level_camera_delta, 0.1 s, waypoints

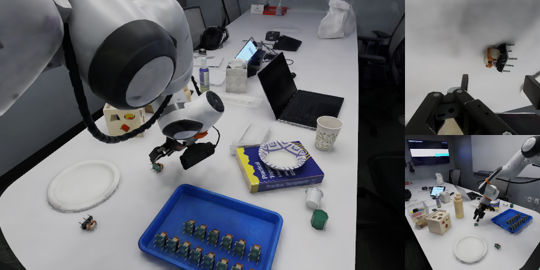R -169 590 736, -56 77 29, -64 -18 -75, 69. Camera 641, -2 56 83, 100 4 0

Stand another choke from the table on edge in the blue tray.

R498522501499500501499
